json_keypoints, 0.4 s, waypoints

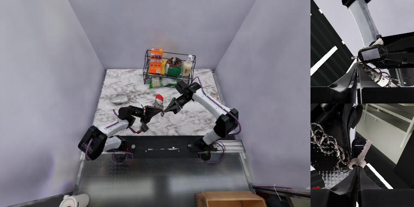R 138 -8 333, -53 82 -20, -81 -56 -15, 2. L 133 29 338, -35 -92 18, 51 -35 -78, 1. Camera -162 59 956, 49 -1 -87, -1 -100 1
{"right": {"points": [202.0, -106.9, 356.9, 146.8, -2.0, 335.0, 129.0, -14.4, 331.6]}, "left": {"points": [174.8, 139.4, 316.8, 138.6, 25.2, 330.1, 127.6, 32.7, 346.8]}}

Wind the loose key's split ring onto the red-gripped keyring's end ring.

{"right": {"points": [200.8, -107.4, 360.4, 145.9, -2.7, 337.6, 129.9, -13.9, 333.6]}, "left": {"points": [174.6, 137.4, 318.3, 138.7, 23.4, 333.4, 128.6, 30.4, 349.1]}}
